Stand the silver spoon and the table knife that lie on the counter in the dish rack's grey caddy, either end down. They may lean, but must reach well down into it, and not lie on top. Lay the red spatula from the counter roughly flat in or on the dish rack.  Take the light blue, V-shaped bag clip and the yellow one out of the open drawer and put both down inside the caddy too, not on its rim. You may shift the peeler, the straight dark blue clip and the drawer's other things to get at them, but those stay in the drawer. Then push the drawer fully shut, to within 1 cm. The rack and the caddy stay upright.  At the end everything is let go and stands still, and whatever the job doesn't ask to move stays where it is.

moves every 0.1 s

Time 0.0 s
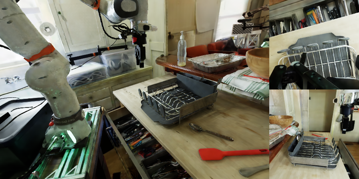C526 R499552425491599490483509598085e402449382

R496513494498498499460
R493526487497495498460
R490538481495493497460
R492530484496493497460
R491531483496493497460
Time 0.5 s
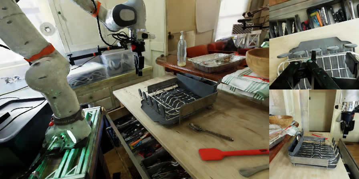C526 R496562422492599486479512597050e402449382

R492531482495492496460
R491536479494490496460
R493527484496492497464
R492529483496492497473
R493532482495492496482
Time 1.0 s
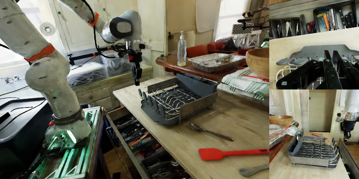C526 R492573416496598481472518594004e402449382

R492538478494491496491
R494529483496493497500
R494531482496494497500
R495532481495493496500
R493538478494492496500
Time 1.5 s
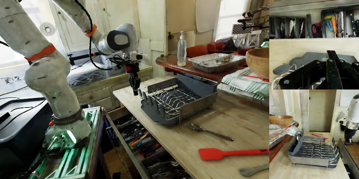C526 R489584410500597476464523591000e404449383

R494530484496495497500
R494532485496495497500
R495533484496495497500
R494539482496494496500
R492545483497495497500
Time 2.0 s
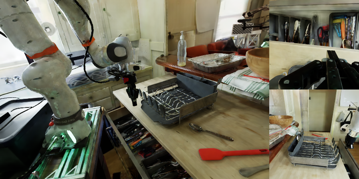C526 R486598403507595469457531585000e413449386

R491549486498495497500
R492550490499496498500
R493551495501498498500
R495553500
R499553503504501498500
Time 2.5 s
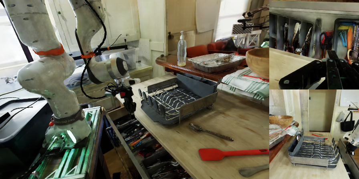C526 R482615397514593466454536581000e434453385

R503555505505500499500
R504557505506500501500
R504554504506500502500
R505555504508498503500
R505556503510496505500
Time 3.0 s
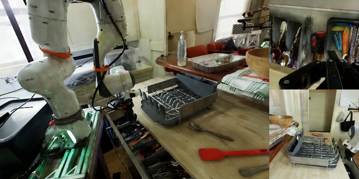C526 R481631398515595472451531582000e456462381

R505547502509497505500
R504545503512496507500
R504542504513494508500
R504538504513494508500
R504529503510496506500
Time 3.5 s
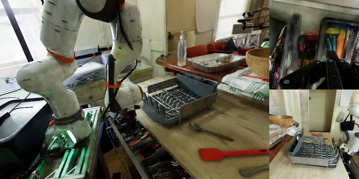C526 R481646398508599486443516581000e472477373

R503525504509496505500
R503521504508495505500
R503518504507495504500
R504516502507495504500
R504515501506495503500
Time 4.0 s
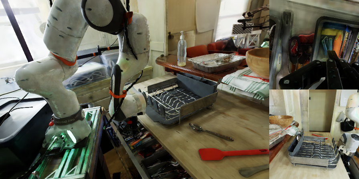C526 R481653399503600493440507579000e478485368

R504514500506495503500
R503513500506496503500
R503512500506496503500
R503510500505496503500
R503507500504497502500
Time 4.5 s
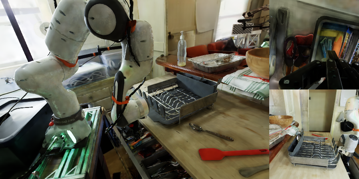C526 R481657399500600498437502578000e480490365

R503504500503498501500
R503502500
R503500499
R504500499
R503500499
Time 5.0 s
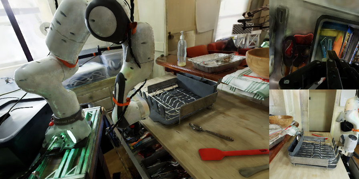C526 R481658399500600500436500577000e481491365

R502500499
hold
hold
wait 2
R500508500
R499514499
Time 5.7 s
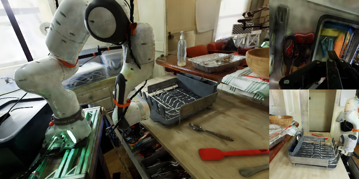C526 R481658399500600501435499576000e481492363

R499516499
R499518498
R500517498
R501516498
R502512499
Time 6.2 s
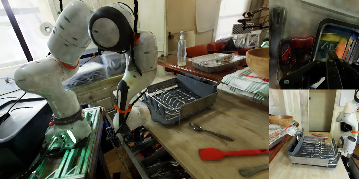C526 R480663398498600502434497575000e483497361

R503511500498502498500
R504510501498502498500
R504508502498502498500
R503508502498502498500
R503508501498502498500
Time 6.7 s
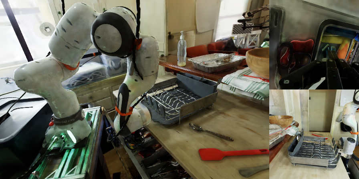C526 R480666398498600501434498575000e484500361

R503507501498502498500
R503507501498502498500
R503507501498502498500
R503507501498502498500
R503507501498502498500
R503507501498502498500
R503507501498502498500
R503507501498502498500
R501507505498507498500
R499507509498511498500
R497507513498514498500
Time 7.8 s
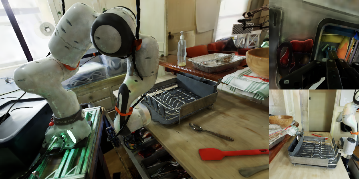C526 R481666399499600502437498578000e484500360

R495507516498516499500
R493507518498517499500
R491508519498517500500
R490508516498513501500
R490508514499509501500
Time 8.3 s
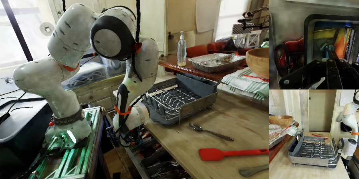C526 R481666402501600501449500586000e484501358

R494501506499506501500
R497494499499505501500
R496489496499503501500
R496485493
R495482492499500501534
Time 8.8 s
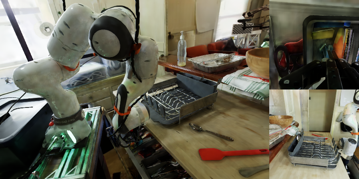C526 R480665402500600502451499587001e483500357

R494480490498498501534
R495481491498498501532
R496484492497499500523
R497487494497501500514
R497489495498501500506
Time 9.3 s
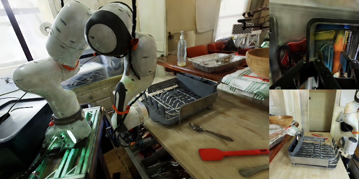C526 R480663400500600502449498586034e482498357

R497490495
R497490495
R498491496
R499493497
R500496498
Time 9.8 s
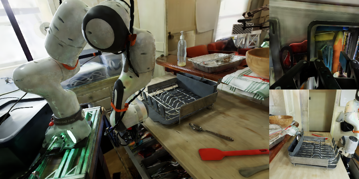C526 R479661399500600501450499586034e481495357

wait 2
R500502500
R500503501
R500503501
R500503501
R500503500
R500503501
R500502501
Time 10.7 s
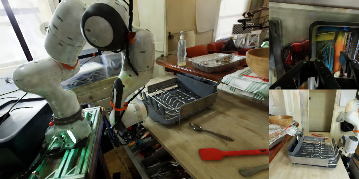C526 R479660399500600500450500586034e481494357

R500502502
R500502502
R500502501
R500502501
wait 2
R502501500
R502500500
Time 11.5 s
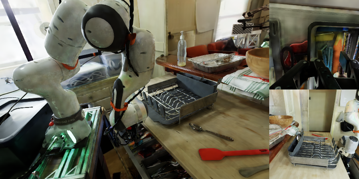C526 R479660399500600500450500586034e481495357

hold
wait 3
R500505501
R500509501500499500500
R500513501
R500515501500498500500
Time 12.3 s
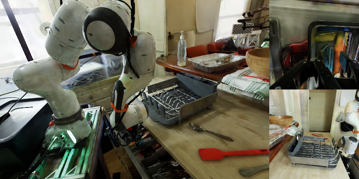C526 R479662399500600500450500586034e481497357

R500513501
R500512500
R501511500
R501509499
R501509499
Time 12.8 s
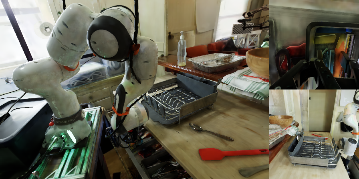C526 R479666400499600500449499586034e483501356

R501510499
R501508498
R501507498
R501506498
R501506498
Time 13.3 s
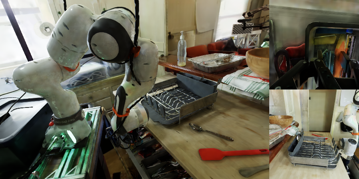C526 R479667400499600501449499586034e483502355

R501506498
R501506498
R501506498
R501506498
R501506498
R500505502499500499493
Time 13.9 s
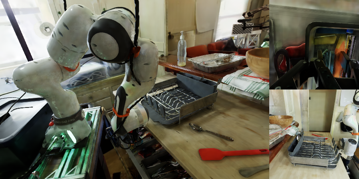C526 R479667400499600501448499585033e483502355

R498505506499500499493
R496504509499500499494
R493502513e504504508
R493502513
R493502513
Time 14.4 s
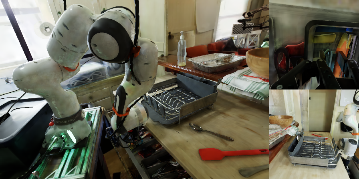C526 R479667400500600500447500585027e483502355

R495503506
R498503499
R501503495
R502503491
R503503490
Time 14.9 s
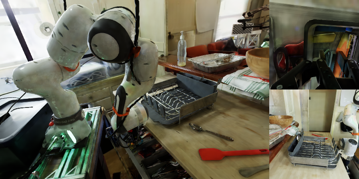C526 R479667401501600500447500585027e483502355

R505504487
R506505485
R506505485
R505508487
R503510491
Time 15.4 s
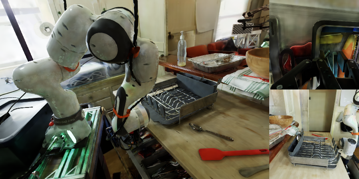C526 R481668398500600500449500586027e483502354

R499509497
R498507498
R498506498
R498505497
R498504497
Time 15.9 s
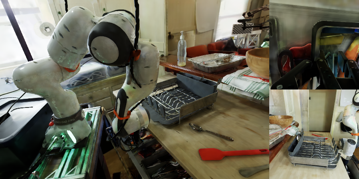C526 R481669398500600500448500586027e484504354

R499503497
R500501497
R500501497
R500501497
R500501497
R500501497500500501473
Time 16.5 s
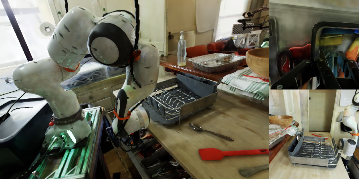C526 R481669398500600500448500585026e484504354

R500501497500500501473
R500501497500500501475
R499501498499500500477
R499501498499500500477
R499501498499500500477
R499501498
R499501498
R499501498
R499501498
R500501498
R500501498
R499501498
R499501498
R500501498
R500501498
R500501498
R500501498
R499487498
R498473499499501500490
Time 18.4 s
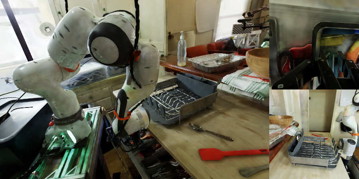C526 R481669398500600501448499585023e483503354

R491459495499506500490
R485445493499511500490
R483436492494516499490
R483431492490519499490
R487429494484520498490
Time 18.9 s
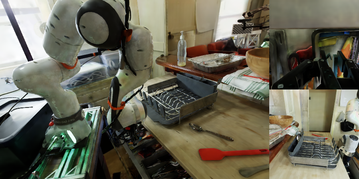C526 R477657396498600497461502592023e478490357

R490429495480519496490
R493425496477517495490
R493420496476516494490
R496412494477515493490
R497407492479515492490
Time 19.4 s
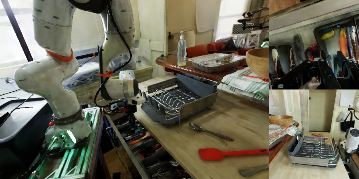C526 R478635399496597476486523596023e462468373

R495428487484510493490
R500429487489508491490
R507428491493508490490
R516422498499509488490
R521418503502508486490e364479532
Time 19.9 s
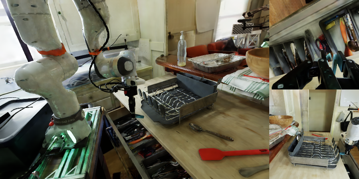C526 R484611403498596472502528596023e432452385

R523420506505508487490
R523424508506509489490
R521433510508511494490
R521441514510513500490
R523451519512515506490
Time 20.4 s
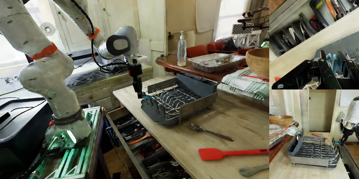C526 R496585409507598482519516597023e405449388

R524458524514516511490
R525467526514516514490
R526475528515516515490
R519486525512512514490
R522492526512512514490
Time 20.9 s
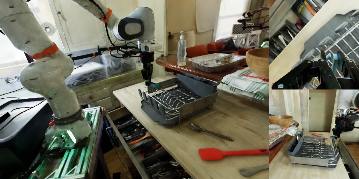C526 R509572416495600499537503593023e411449386

R525494527513512515490
R521495523511511514490
R526496523512512514490
R529497524513514514490
R525497523512513513490
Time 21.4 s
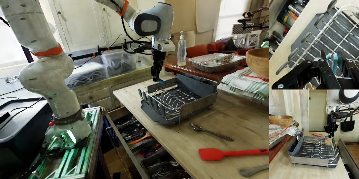C526 R520570423485598514550495587023e427451384

R528497524512513514490
R531497526513514515490
R527497525512513513490
R531497526513513514490
R533496528514514514490
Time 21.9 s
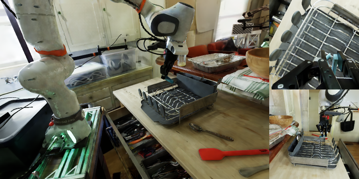C526 R533570428478593530564491577023e442455383

R528495526513512513490
R531494527513513514490
R533493529514514514490
R529492527513512513490
R532491528514513513490
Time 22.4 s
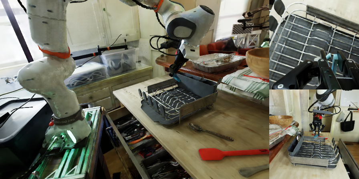C526 R546570435474585546576489564023e456463381

R534490529515514514490
R529490527514512513490
R532489528514512513490
R535489529515513514490
R530488528514512513490
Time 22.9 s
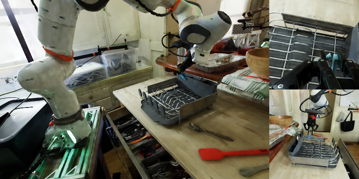C526 R559570441474575561587490549023e467472379

R533487529515512513490
R536487530516513514490
R531486527515511512490
R531487526514510511490
R529488525513509510490
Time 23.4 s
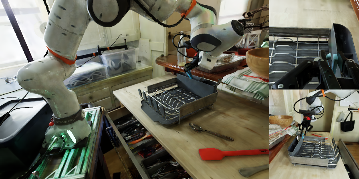C526 R572570447477564573594494535023e477483377

R527487525513508510490
R519487521511505508490
R516487518510504508490
R513487517509504507490
R512486516508503506490e510518503
